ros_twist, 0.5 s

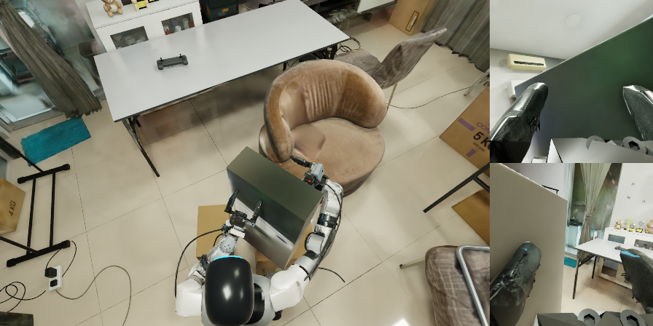R 385 -204 1123, 51 83 20, 84 -54 7, 76. L 276 -54 1128, 62 -45 64, -32 -89 -32, 76. Camera -88 -39 1887, 55 -1 -83, -7 -100 -3

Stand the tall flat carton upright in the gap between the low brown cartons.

right_twist: {linear: {x: -0.016, y: 0.018, z: 0.006}, angular: {x: 0.00, y: -0.03, z: 0.10}}
right_gripper: {position: 0.077}
left_twist: {linear: {x: 0.012, y: -0.006, z: -0.012}, angular: {x: 0.03, y: 0.05, z: 0.02}}
left_gripper: {position: 0.077}
